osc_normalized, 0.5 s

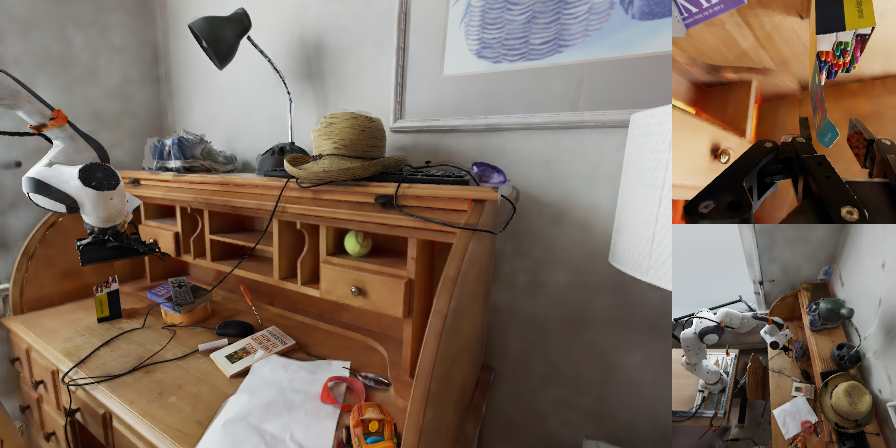R 537 379 194, 23 71 -67, -96 29 -2, 32. Camera 228 -654 460, 77 61 -19, 62 -78 1

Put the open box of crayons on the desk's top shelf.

[-0.116, -0.127, -0.251, 0.010, 0.020, 0.035, -1.00]
